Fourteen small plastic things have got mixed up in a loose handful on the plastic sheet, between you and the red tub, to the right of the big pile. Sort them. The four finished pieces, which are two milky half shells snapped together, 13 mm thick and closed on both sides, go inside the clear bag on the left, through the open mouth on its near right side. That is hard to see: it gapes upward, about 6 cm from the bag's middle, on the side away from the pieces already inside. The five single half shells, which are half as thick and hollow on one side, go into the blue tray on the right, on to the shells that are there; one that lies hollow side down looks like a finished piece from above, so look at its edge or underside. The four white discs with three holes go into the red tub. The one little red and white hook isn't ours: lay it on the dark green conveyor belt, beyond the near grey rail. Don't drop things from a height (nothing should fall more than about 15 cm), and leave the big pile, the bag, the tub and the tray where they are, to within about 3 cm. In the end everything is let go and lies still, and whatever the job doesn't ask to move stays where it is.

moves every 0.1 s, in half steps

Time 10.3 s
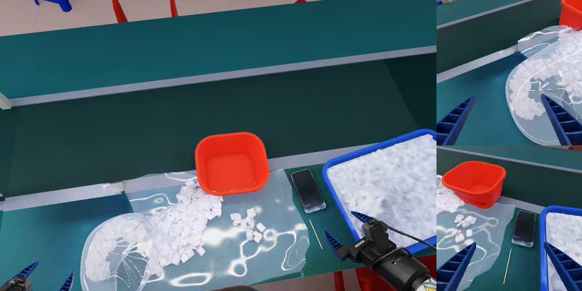C564 R589726294459557571587501550103e597682182 L383727263518557580597505475102e415705164

R488506503498496500500e505504509
R457522512496482500500e515514530
R418538520492464499500e530524563
R391550524488448495500e541530592
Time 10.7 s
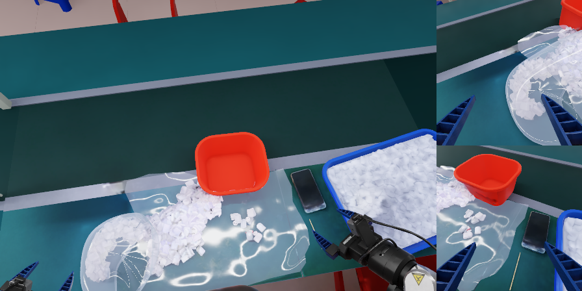C564 R578732296448561560577503564103e601685191 L383727263518557580597505475102e415705164

R382556519485438489500e543528617
R392556512486434481500e540518630
R417554504487432471500e536504634
R454548502487436463500e528488631
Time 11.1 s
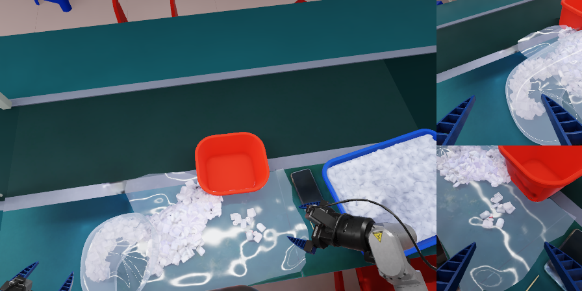C564 R560743297439574529545503589103e609688212 L383727263518557580597505475102e415705164

R488536503488446459500e519476620
R513524507492458461500e513470598
R523512510495470467500e507472573
R521506508498482480500e502482542
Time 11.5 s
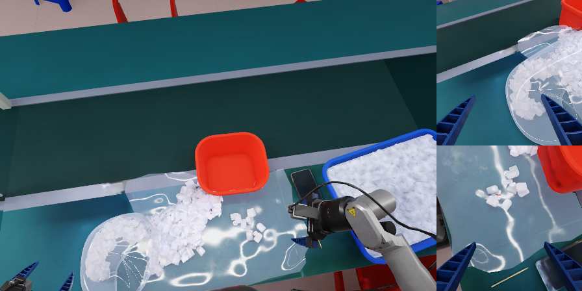C564 R561749298457590506515501599103e612683232 L383727263518557580597505475102e415705164

R508500505499492492500e500492518
hold
hold
hold
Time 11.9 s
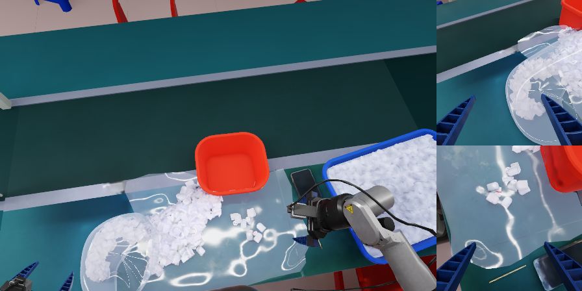C564 R562749299459591504513501599103e611682235 L383727263518557580597505475102e415705164

hold
R498502500e500500502
R488506501500496500500e497502510
R472512501500490498500e494504520
R460516502500484498500e489506531
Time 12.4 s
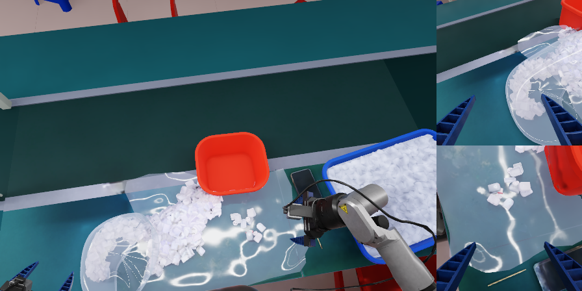C564 R558751299460592502508501600103e611682237 L383727263518557580597505475102e415705164

R448518501502478498500e486508539
R440522502502474496500e484506547
R434524498503470494500e479504554
R434524498505468492500e476502558
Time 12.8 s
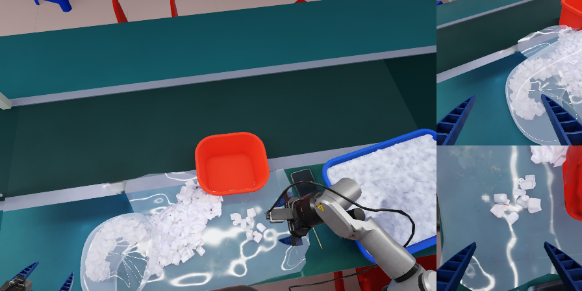C564 R547756299464593497490500599103e607683247 L383727263518557580597505475102e415705164

R436524494505466490500e474498560
R440524492505464488500e472494562
R448524495507462487500e470488563
R458522496507464487500e468484559
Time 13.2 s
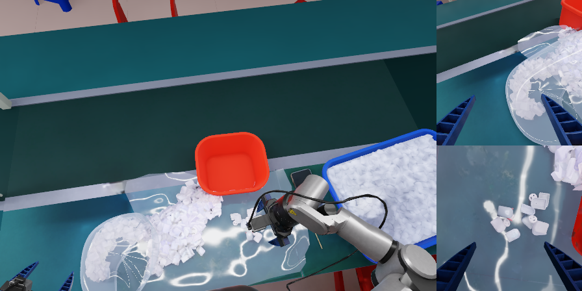C564 R537761298474596493466498594103e602681259 L383727263518557580597505475102e415705164

R468520495507464485500e468480557
R480520498510466483500e469476553
R490518503510466483500e471474548
R500514504510470483500e472474542
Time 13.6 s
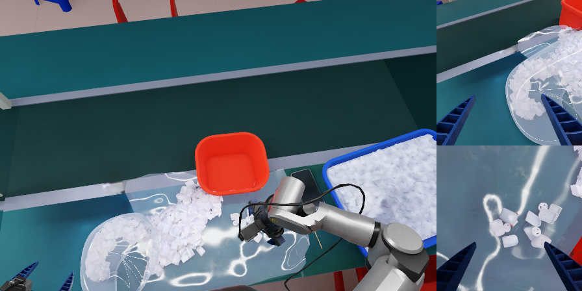C564 R534765297486599494446498584103e597677268 L383727263518557580597505475102e415705164

R503510508510474483500e475474536
R507508507507478485500e477476532
R507506509507482489500e482480524
R507504507505486492500e486484517
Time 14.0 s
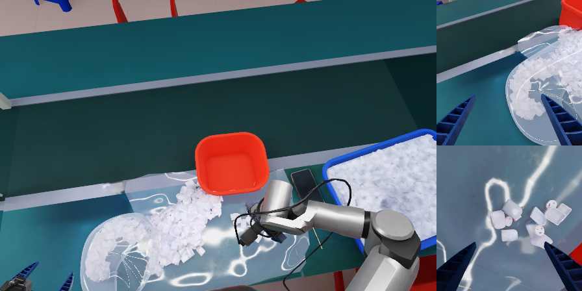C564 R536767299498600499434499575103e593672274 L383727263518557580597505475102e415705164

R504502504503492494500e491490511
Re495496506
hold
hold
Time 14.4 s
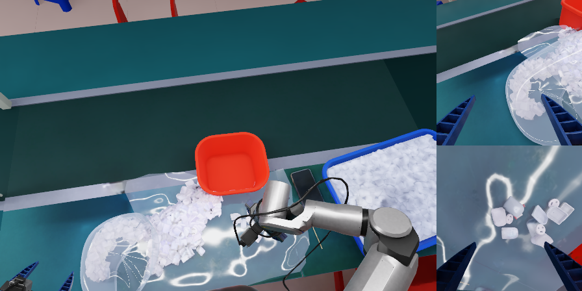C564 R537767300500600500431500573103e592671275 L383727263518557580597505475102e415705164

hold
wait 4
R500502500500500500460
R500506500500500500460
R500508500500500500460
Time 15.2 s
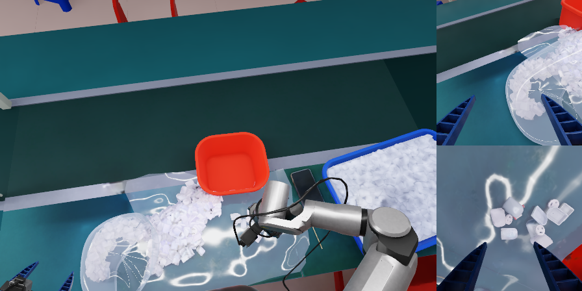C564 R537767300500600500431500573064e591671275 L383727263518557580597505475102e415705164

R500508498500500502467
R500508498500500502480e497488506
R504508498500500500492e495486508
R506506503
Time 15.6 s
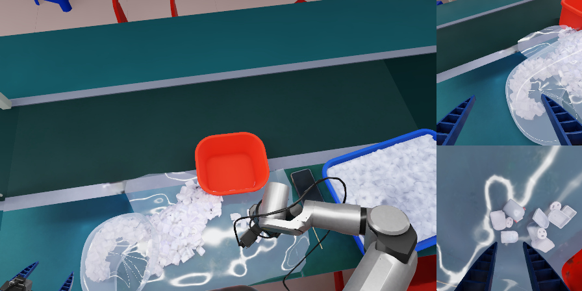C564 R536769299500600500431500572038e591670276 L383727263518557580597505475102e415705164

R504508502
R502508500
R500508498
R500508498
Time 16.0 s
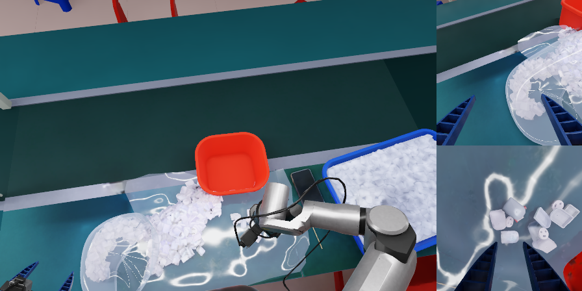C564 R537770300500600500431500573038e591671276 L383727263518557580597505475102e415705164

R500508500
R500510498
R500510498e495494506
R500508498498498500500e495494506
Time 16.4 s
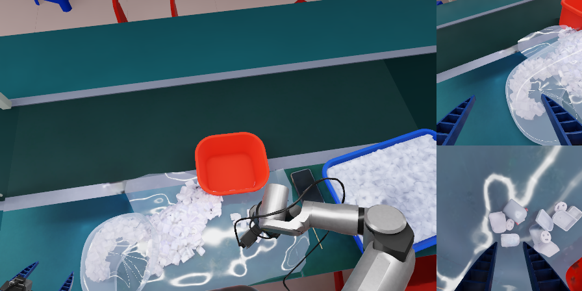C564 R537772300500600500431500572038e590671276 L383727263518557580597505475102e415705164

R502506500
R502508500
R500506498
R500506498
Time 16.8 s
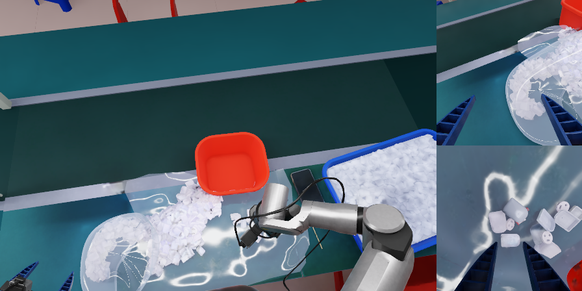C564 R537773300500600500431500572038e590671277 L383727263518557580597505475102e415705164

R500508500
R500508498
R500508498
R500510498
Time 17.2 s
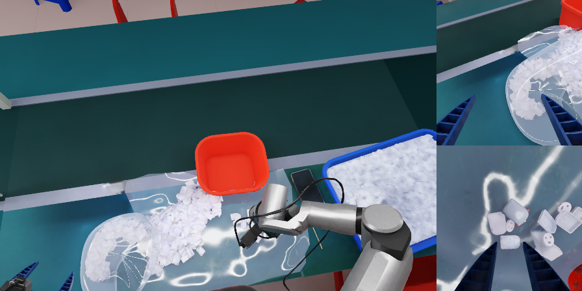C564 R537774300500600500431500572038e589672277 L383727263518557580597505475102e415705164

R500510498
R500508498
R500508498
R500508498
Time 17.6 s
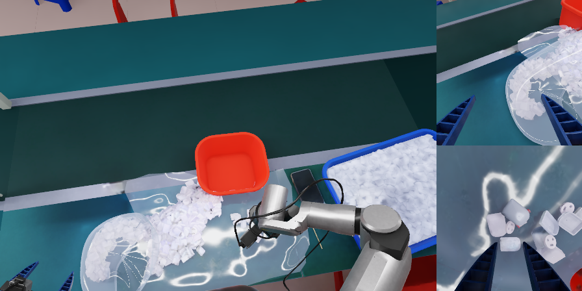C564 R537776300500600500431500572038e589673277 L383727263518557580597505475102e415705164

R500508498
R500510498
R500506498
R498506498
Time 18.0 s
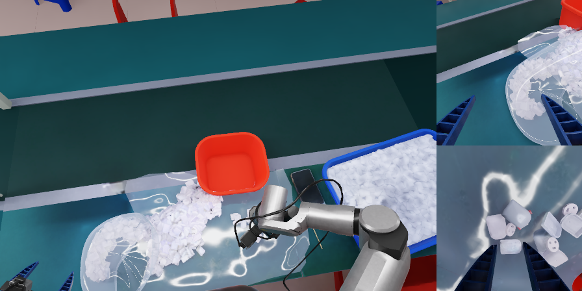C564 R537777300500600500431500572038e589673277 L383727263518557580597505475102e415705164

R498508500
R500506498
R500500500
hold
R500498500
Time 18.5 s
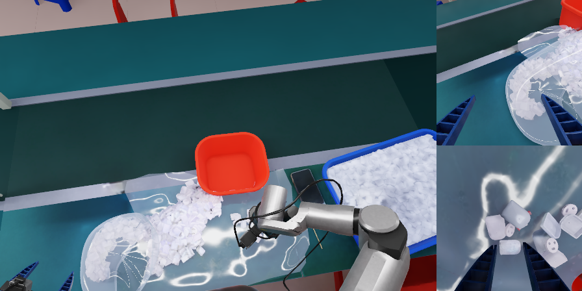C564 R537777300500600500431500572038e589673277 L383727263518557580597505475102e415705164

hold
R500498500500500500462
R500498500500500500462
R500498500500500500470
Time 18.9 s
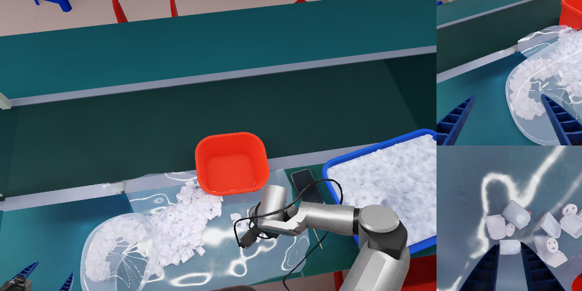C564 R537777300500600500431500572030e589673277 L383727263518557580597505475102e415705164

R500498500500500500470
R500474500500500500470
R500450500
R511438507504500496490
R527436511505500492490
